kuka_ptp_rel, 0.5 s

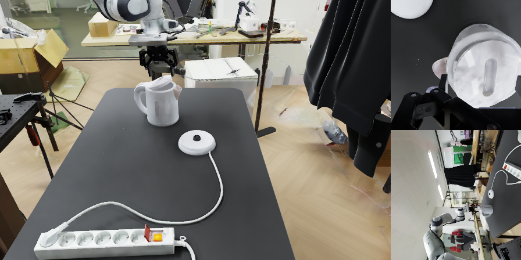R joints 18 45 11 -93 -18 140 -36, 630 323 196, 10 -3 -99, -96 25 -11, 87. Camera 742 -710 624, 1 84 -55, 100 -2 0

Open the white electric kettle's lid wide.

PTP_REL {A1 -2.17, A2 -0.73, A3 3.12, A4 -0.32, A5 3.23, A6 -4.20, A7 -2.73}
GRIP(87.6)
